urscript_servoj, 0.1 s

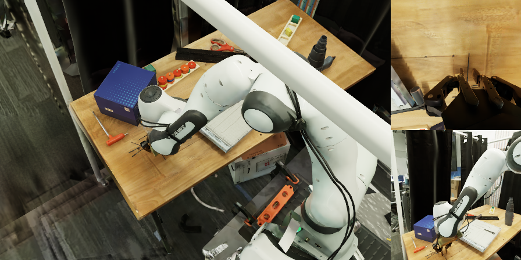R joints 13 32 6 -117 -7 149 34, 564 193 21, 0 -1 -100, 19 98 -1, 22. Camera -41 552 1234, 40 -36 -84, -67 -74 -1
servoj([0.2329, 0.5527, 0.0969, -2.0446, -0.1177, 2.6052, 0.5950])
rq_move(186)

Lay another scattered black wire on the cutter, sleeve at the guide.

servoj([0.2383, 0.5827, 0.0934, -2.0295, -0.1216, 2.6211, 0.6010])
rq_move(185)
